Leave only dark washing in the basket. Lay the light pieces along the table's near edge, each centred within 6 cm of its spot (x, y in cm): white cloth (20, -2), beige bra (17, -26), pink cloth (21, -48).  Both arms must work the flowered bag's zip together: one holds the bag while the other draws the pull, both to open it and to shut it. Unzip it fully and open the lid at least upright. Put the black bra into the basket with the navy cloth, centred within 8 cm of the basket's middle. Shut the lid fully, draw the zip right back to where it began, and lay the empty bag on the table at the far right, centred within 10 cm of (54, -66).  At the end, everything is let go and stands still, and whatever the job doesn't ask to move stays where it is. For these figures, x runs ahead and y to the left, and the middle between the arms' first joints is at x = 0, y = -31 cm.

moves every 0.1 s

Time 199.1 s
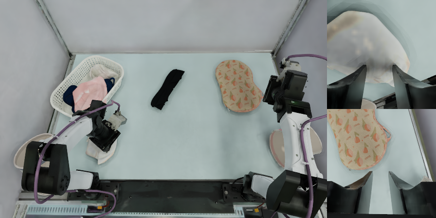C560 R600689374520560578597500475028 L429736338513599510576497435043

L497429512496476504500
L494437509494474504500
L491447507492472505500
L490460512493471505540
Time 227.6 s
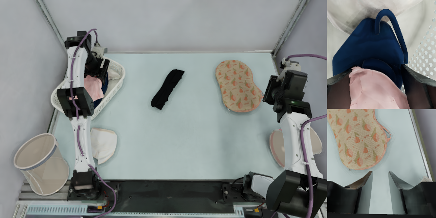C560 R600689374520560578597500475028 L413721417509597521596497473071

L500496499
L500497500
L500497500
L499497500
L499497500
L499497500
L499497500
L499497500
L500497500
L500497500
L500498500
L499497500
L499498500
L500498500
L505500498500506500500
L510503495500512499500
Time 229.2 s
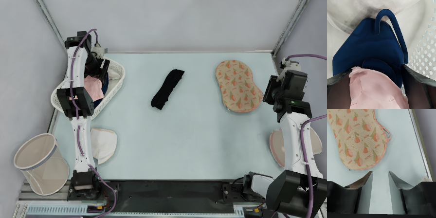C560 R600689374520560578597500475028 L413721417509598520596497473071

L514504493500517499500
L515501497503518499500
L513498502504516500500
L512500503504514500500
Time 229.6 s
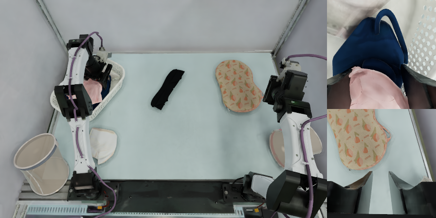C560 R600689374520560578597500475028 L415723413513598516592494460071

L510504504504511500500
L509506502503510500500
L507505503503507500500
L506503505504506500500
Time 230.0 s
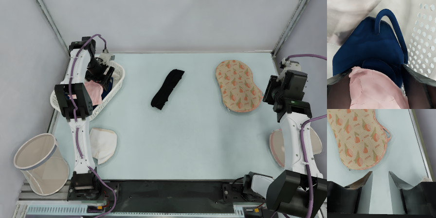C560 R600689374520560578597500475028 L417726413514598515589494454071

L506502505503504500500
L505501504503504500514
L505500505503503500513
L505500504502503500511
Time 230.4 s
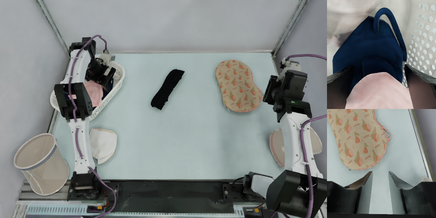C560 R600689374520560578597500475028 L417726413514598516588495453083

L506499504502503500500
L506499504502503500500
L505499504502502500500
L503500503
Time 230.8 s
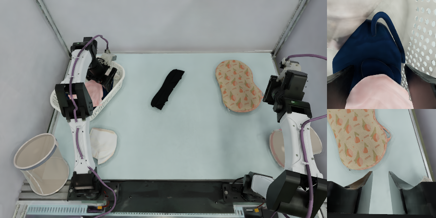C560 R600689374520560578597500475028 L418726414514598517587495451084

hold
hold
hold
hold
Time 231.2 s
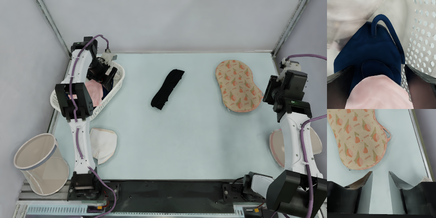C560 R600689374520560578597500475028 L418726414514597518587496451084

hold
hold
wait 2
L500497499501499503500
L499493499503498506500
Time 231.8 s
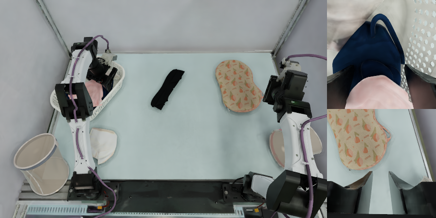C560 R600689374520560578597500475028 L418726413514597517587496451084

L497491499505497509500
L496488501507496512500
L495488503509495513500
L494490504509494514500
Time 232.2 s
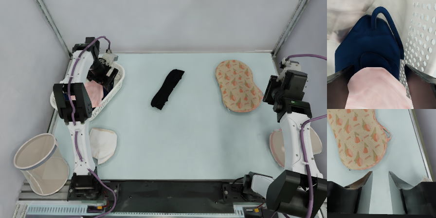C560 R600689374520560578597500475028 L418724412508597521587503451084

L493494505507494511500
L493497506505495508500
L493500507503496506500
L494502504501496505500
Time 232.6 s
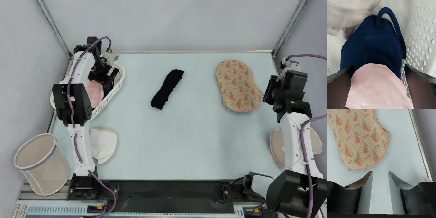C560 R600689374520560578597500475028 L418721412502596527588512453084

L495502503500497504500
L496502503500497503500
L497502503500498502500
L498502503
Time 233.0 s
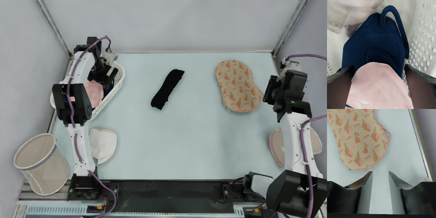C560 R600689374520560578597500475028 L417721412499596527588514455084

L500503503
L500502503
L501503502
L501504502
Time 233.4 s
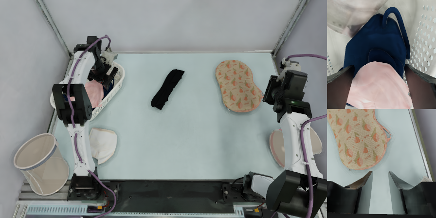C560 R600689374520560578597500475028 L417720413498596528588515456084

L501506500
L500506500
L501506499
L501504499
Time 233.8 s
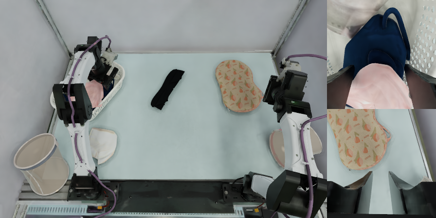C560 R600689374520560578597500475028 L417721413498596527588514455084

L500502500
hold
hold
hold
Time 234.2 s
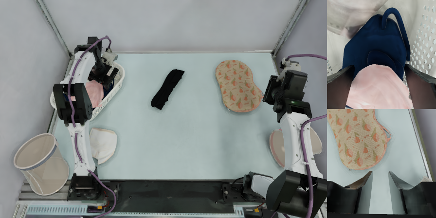C560 R600689374520560578597500475028 L417722413498596527588514455084

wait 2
L500499500500500501494
L500500500500500501494
L500500499500500500488
L500501499500500500488
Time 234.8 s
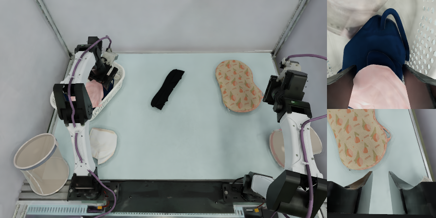C560 R600689374520560578597500475028 L417722413498596527588514455076

L500500499500500500488
L499500499500500500488
L499501499500500500488
L499501499500500500488
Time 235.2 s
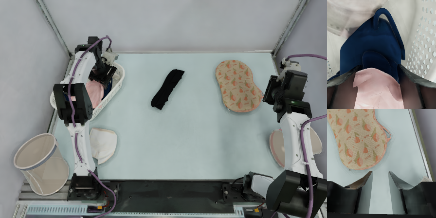C560 R600689374520560578597500475028 L417722413498596527588514455059

L499500499500499500488
L499500499500499500488
L499501499500500500488
L499501499500500500488
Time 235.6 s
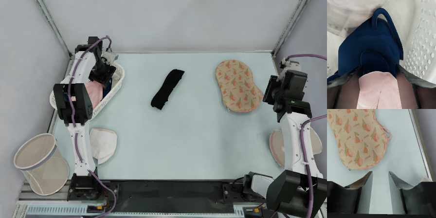C560 R600689374520560578597500475028 L418722413498596527588514456051

L499500499500500500488
L500500499500500500488
L499500499500500500488
L499500499500500500488
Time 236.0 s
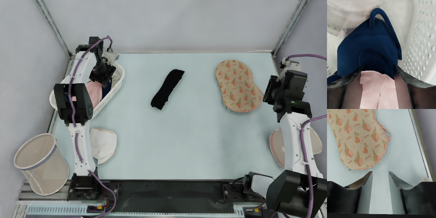C560 R600689374520560578597500475028 L418722413498596527588515455046

L499500499500500500488
L499500499500500500488
L498500500500500500488
L498500500500500500488
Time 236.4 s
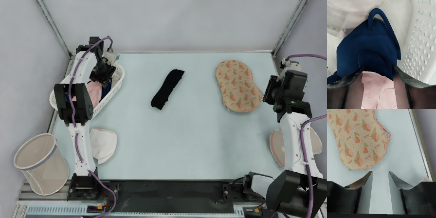C560 R600689374520560578597500475028 L418722413498596527588515455042

L498500500500500500494
L498500500500500500494
L498500500500500500494
L498500500500500500504
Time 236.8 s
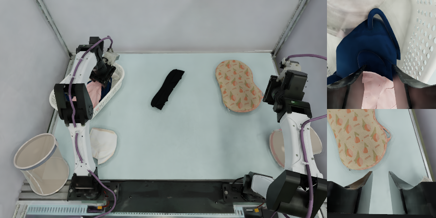C560 R600689374520560578597500475028 L418722413498596527588515455041

L498500500
L498500500
L498500500
L498500500
L498500500
L498500500
L498500500
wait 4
L499497500
L500494500499500499500
L500492499
L499490499
L500488499
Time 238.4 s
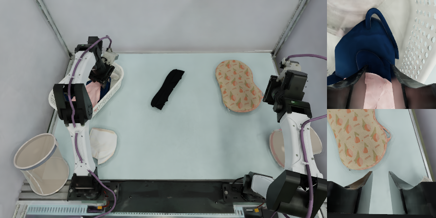C560 R600689374520560578597500475028 L418721413499596527588514455036

L501487499500500499504
L503489499
L503491499
L503491499500500500504
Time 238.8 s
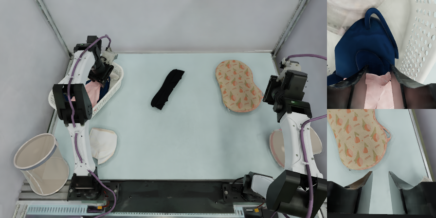C560 R600689374520560578597500475028 L417720413499596527588513455034

L503491499
L502491499
L503492500
L503494500
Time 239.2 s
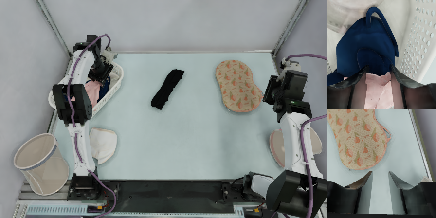C560 R600689374520560578597500475028 L417719413499596527588513455034

L503497500
L503500499
L503500500
L502500500
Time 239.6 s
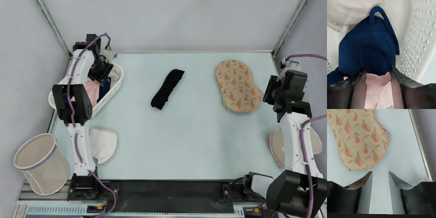C560 R600689374520560578597500475028 L417718413499596527588513455034

L502500500
L502501500
L502501500
L502500506502498500500
L501498512504496500500
L502498517506495500500
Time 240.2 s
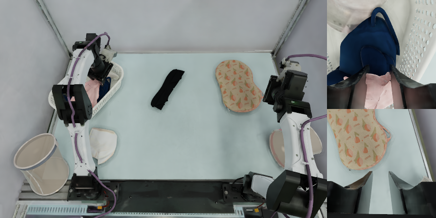C560 R600689374520560578597500475028 L417717414499596529589514457034

L502500521507494501500
L504506522506494501500
L505508524507493502500
L506508526508493502500
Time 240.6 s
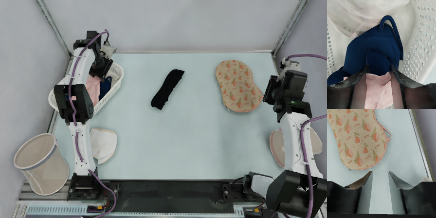C560 R600689374520560578597500475028 L417716417496595532591517462034

L506507527508493502500
L504505523507494501500
L503505522507494501500
L502506518505494501500
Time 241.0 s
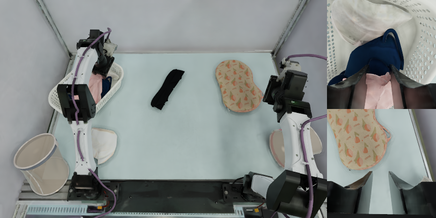C560 R600689374520560578597500475028 L418717422493593537592520467034

L503506519505494501500
L503506517505496500500
L504508513504496500500
L504508513504496500500
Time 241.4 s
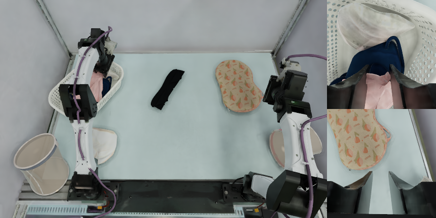C560 R600689374520560578597500475028 L419717425491591539593522471033

L504508515504496501500
L504508517504496501504
L504508515504497500500
L503507510503497500500
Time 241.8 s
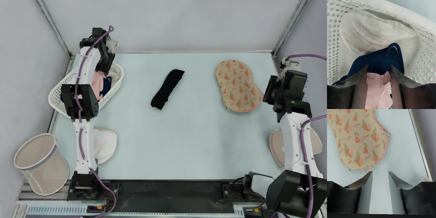C560 R600689374520560578597500475028 L419717428489590541594523474032

L502506507
L502506507
L503506507
L503506507
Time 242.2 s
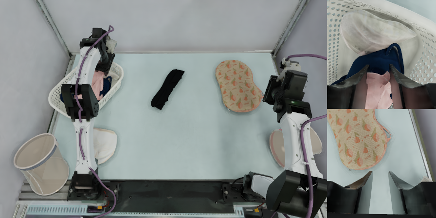C560 R600689374520560578597500475028 L419717428488590542594523476032

L503506506
L502506505
L502505503
L501505501
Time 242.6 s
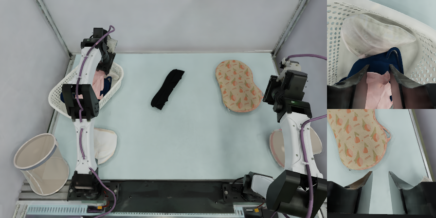C560 R600689374520560578597500475028 L419718430488589543594524477032

L501504500
L501503499
L501503499
L501503498
L501503498
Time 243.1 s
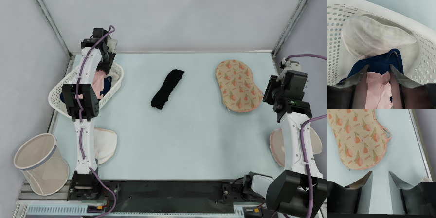C560 R600689374520560578597500475028 L419718430488589544594524477032

L501503498
L501502498
L501502498
L500502498
L500501498
L500502498
L500501498
L500501498
L500501498
L500501498
L500500499499500499540
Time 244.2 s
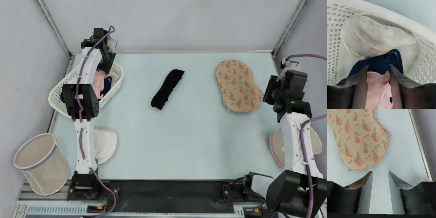C560 R600689374520560578597500475028 L419718430488589544594524477036

L500499500500500499540
L501489497502498501535
L502475494505496503506
L502465490507492508500
